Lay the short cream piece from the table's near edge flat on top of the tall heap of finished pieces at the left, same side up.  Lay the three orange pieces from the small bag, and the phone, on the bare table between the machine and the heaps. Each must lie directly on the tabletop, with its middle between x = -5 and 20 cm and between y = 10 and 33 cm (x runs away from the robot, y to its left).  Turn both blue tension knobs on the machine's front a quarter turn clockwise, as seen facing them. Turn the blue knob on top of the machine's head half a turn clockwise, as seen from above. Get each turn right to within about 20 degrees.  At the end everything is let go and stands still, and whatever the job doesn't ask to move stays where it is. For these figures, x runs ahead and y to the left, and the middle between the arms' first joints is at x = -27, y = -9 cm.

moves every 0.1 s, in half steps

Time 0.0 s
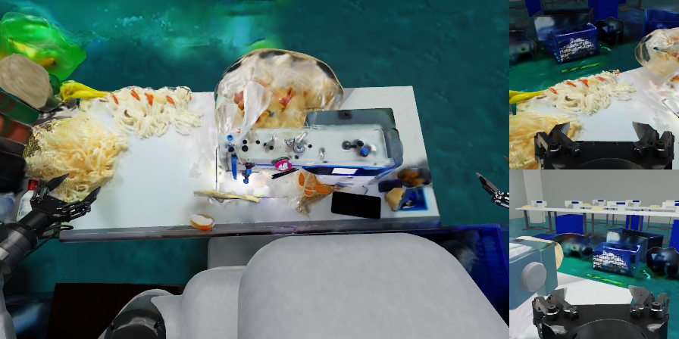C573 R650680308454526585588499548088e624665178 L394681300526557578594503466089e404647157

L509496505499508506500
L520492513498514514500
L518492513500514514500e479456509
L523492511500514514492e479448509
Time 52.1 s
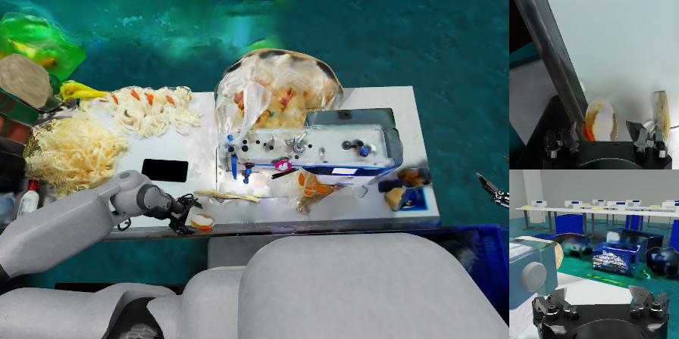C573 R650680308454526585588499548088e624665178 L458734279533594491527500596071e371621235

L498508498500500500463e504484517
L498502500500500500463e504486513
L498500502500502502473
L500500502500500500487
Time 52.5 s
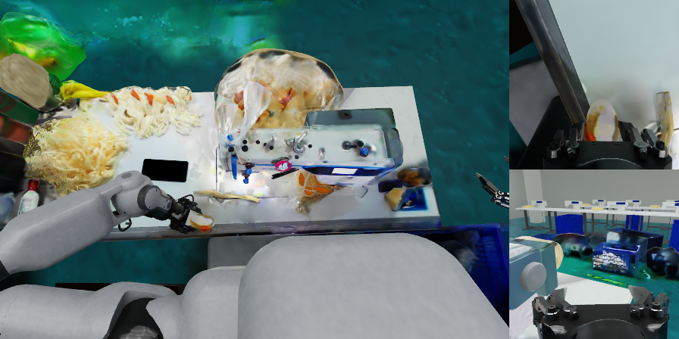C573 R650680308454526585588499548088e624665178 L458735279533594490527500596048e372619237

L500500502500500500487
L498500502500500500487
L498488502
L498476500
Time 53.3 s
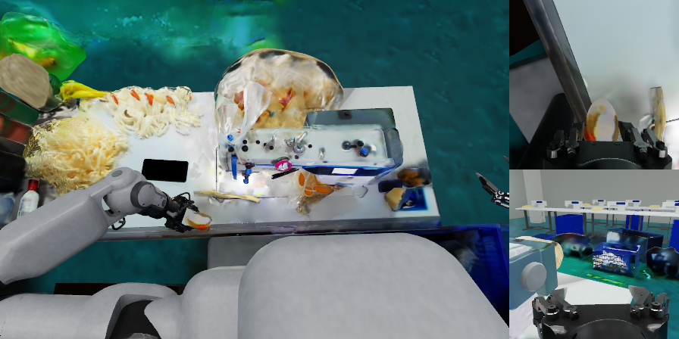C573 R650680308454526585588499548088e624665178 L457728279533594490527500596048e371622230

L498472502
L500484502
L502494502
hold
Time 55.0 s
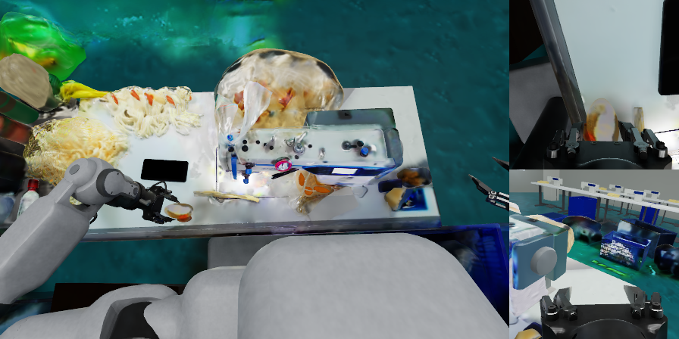C573 R645681308451536580581485557074e627655176 L444718285534594494517500599048e371638213

R490500501499494490500 L476486513500494500490
R490502499499494492500e506476497 L478488511500494500490
R490502499499496492491e506472497 L476490513502494500490
R490502499499496492491 L474490513500494500490e501488492
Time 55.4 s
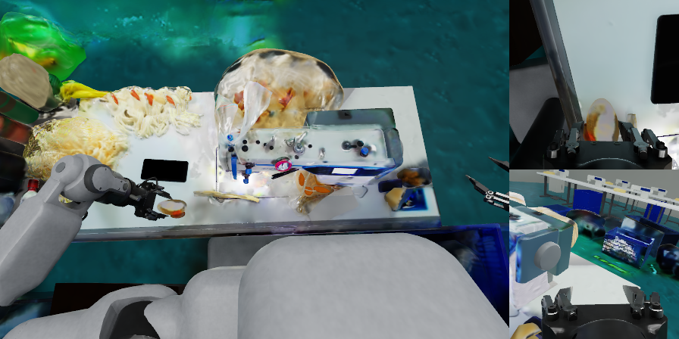C573 R643682307451539578578481559070e627652176 L439716287534594496513500599048e371640211

R490500499499494492494 L474490513500494500490e499486496
R490500499499494490500 L474490513500494500490
R488500498499494490500 L474488511500494500490
R488502498499494492500e506474499 L474488513500494500490
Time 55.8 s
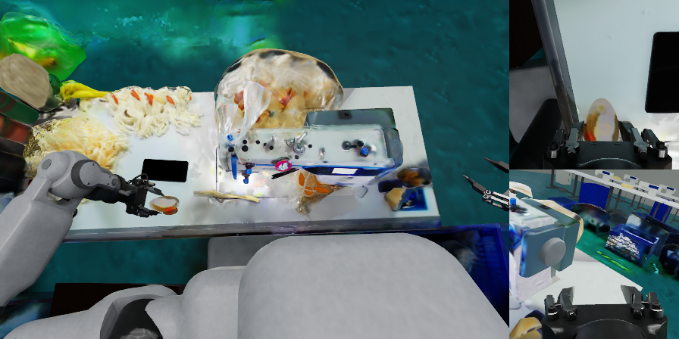C573 R641682307450543576575476562066e628650176 L434714289534594496509501600048e372638210

R490502499499494492500e506470499 L476488515500494500490e500488498
R490502499497494492500 L478488515e498484498
R490502501499496490492 L476492513500496500490
R490502501499494490492 L476492513500494500490
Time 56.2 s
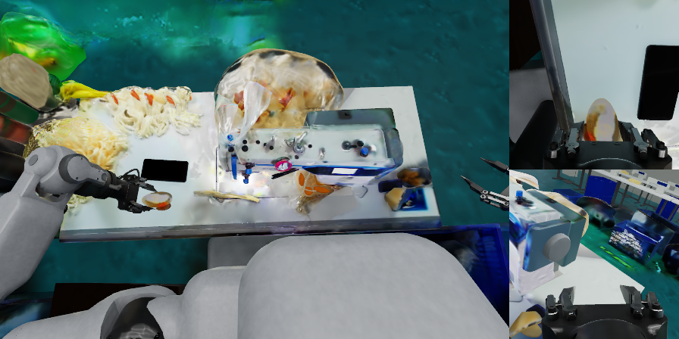C573 R639683307451546574571472565062e629646175 L429712292534594498506500600048e372637209

R488500498499494492494 L474490513500494500490
R490500499499494492500 L474490513500494500490
R488502498499494490500e503478496 L473490517502494500490e500486500
R488502498499494490500e503476496 L475490517502494500490e500482500
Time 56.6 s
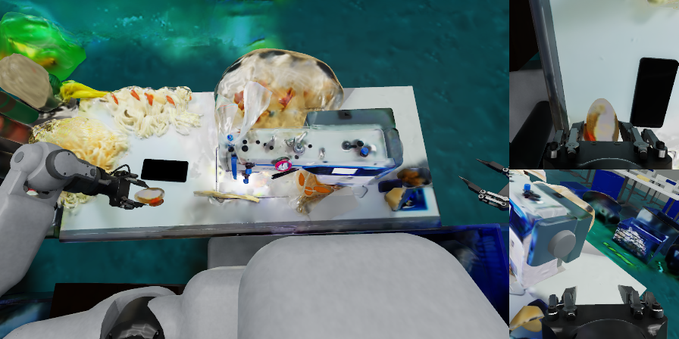C573 R638683306451550571566468568059e629644175 L424710294534594500501500600048e372636209

R488502498499494492500 L474492513
R490502499501494492500 L478492511500496500490
R490502499501494492493 L478492513500494500490
R490502499499494492493 L476494515
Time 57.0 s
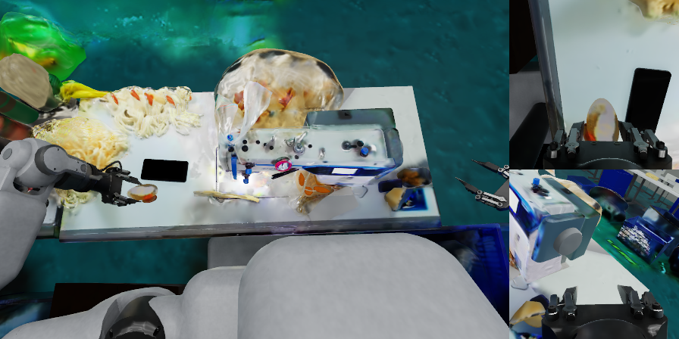C573 R636684306451553569562465570055e629643175 L419709297534594500498500600048e371635209

R490502499499494490495 L473492517500496498490
R488502498501494490500e501482496 L475492517500494498490
R488502498501494492500e501482496 L473492517500494500490e499486506
R488504496499494492500 L475492517500496500490e499484508
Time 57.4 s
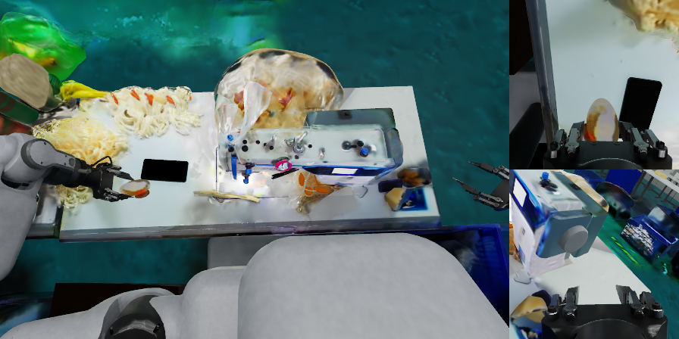C573 R634684305452556568556461573052e629640175 L414707300534594502495500600047e371634210

R488502498499494490500 L473494517500496500490
R490500499501494492500 L476494513500494500489
R490500499501494492494 L478494513500494500489
R490504497501494492494 L478496515500496500489
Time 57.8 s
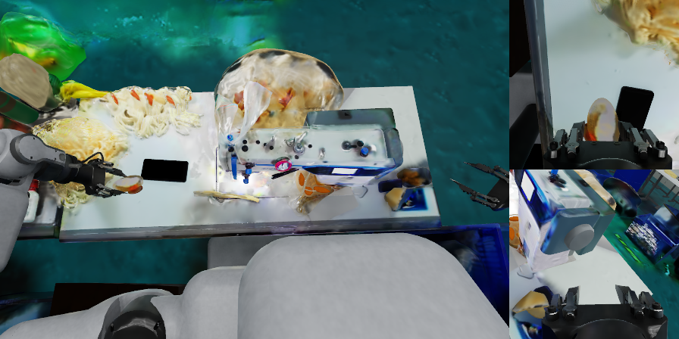C573 R632685305452559566551457575049e629640175 L409706302534594503491500600046e371633211

R488502498501494492500 L475496517
R490504497501496492500 L475496517500496500490
R490502497501494490500 L475494517500494500490
R490502497501494490500 L475494517
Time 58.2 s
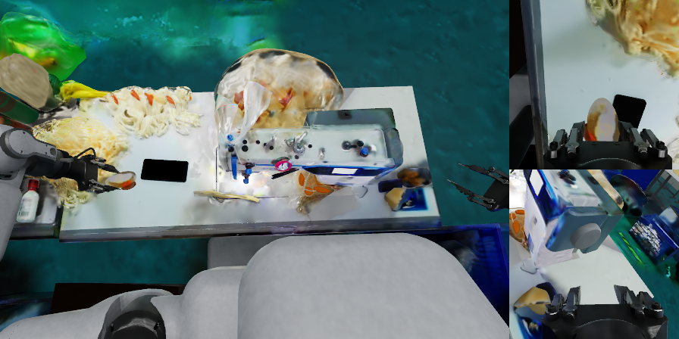C573 R630686305454561564545454576047e629640174 L404706305534594503488501599046e371632213

R488502498501494492500 L473494519502496500490
R490502499501494492500 L477494517502494500490
R490502497501494492495 L477496517
R490502497501494492495 L477496519500496500490
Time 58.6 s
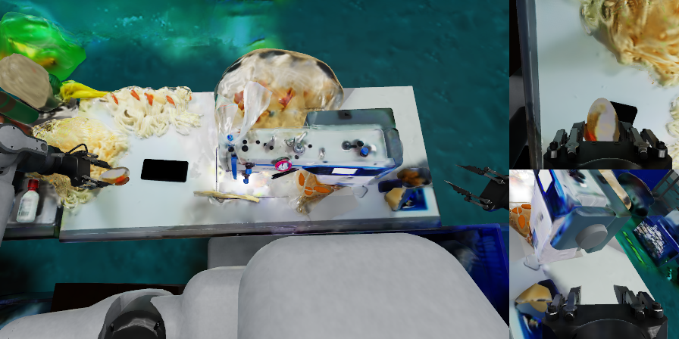C573 R628687304454563563539451578044e628640174 L399705308534594505485500599046e371632214

R490504497501494492500 L475496519
R490504497503494492500 L475498517500496498490
R488504496503494492500 L475498517
R488504496501494492500e499490496 L473500517500496500490
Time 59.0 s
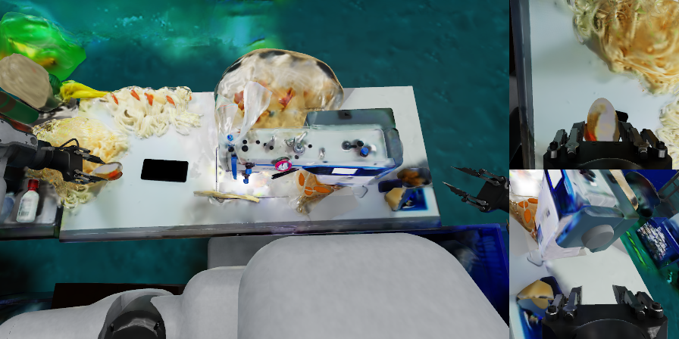C573 R626687303456565562533448579043e628640173 L394704311534594506483500599046e370631217

R488504498501492492500e500490498 L475500517500494500490
R490504497501494492500 L478500513
R490502499503494492500 L478502513
R488502496503494492500 L478502515500496500490
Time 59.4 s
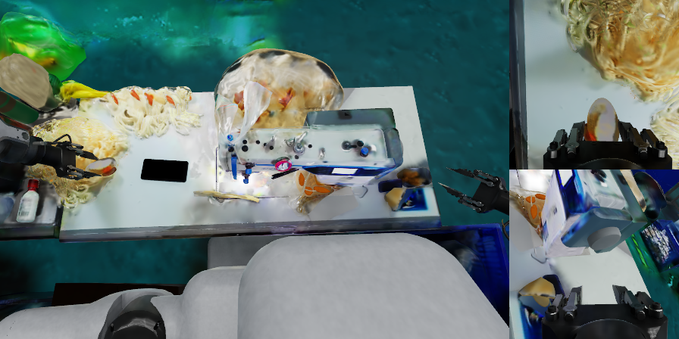C573 R625688303456567560527445579043e627639172 L389704314534594507480500598046e370631219

R488504496501494492500 L476502515
R488502496503492492500 L475502517500496500490
R490502499503492492500 L475502517498496500490
R490504497503494492500 L475502517498496500490
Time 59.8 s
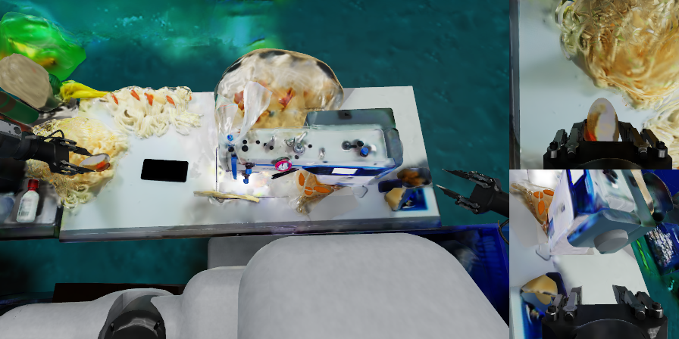C573 R623689302457568559519443580043e627639172 L384704318533594508478500597046e370630222

R488502498503494492500 L474502515500496500490
R490502497503494494500 L476504513
R490502499503494492495 L478504513500496500490
R490504497503494492495 L478502515
